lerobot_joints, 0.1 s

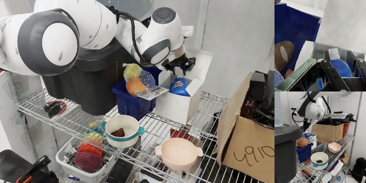R joints 8 65 -16 -58 36 154 136, 910 -16 177, 57 7 -82, 31 -94 14, 36. Camera 84 -394 672, 68 48 -55, 58 -81 0
{"j1.pos": 8.4, "j2.pos": 64.8, "j3.pos": -15.7, "j4.pos": -58.4, "j5.pos": 35.7, "j6.pos": 154.0, "j7.pos": 136.2, "grip.pos": 41}

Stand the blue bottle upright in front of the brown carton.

{"j1.pos": 8.4, "j2.pos": 65.2, "j3.pos": -15.7, "j4.pos": -57.9, "j5.pos": 35.7, "j6.pos": 153.9, "j7.pos": 136.3, "grip.pos": 41}
